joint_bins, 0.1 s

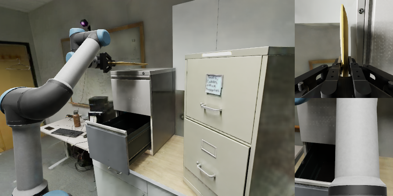R joints -170 -82 42 45 100 -89, 566 196 741, 100 1 -9, -9 1 -100, 12. Camera -183 -561 739, 81 54 -23, 54 -84 -4

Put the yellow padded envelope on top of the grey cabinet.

125 131 125 127 125 128 1
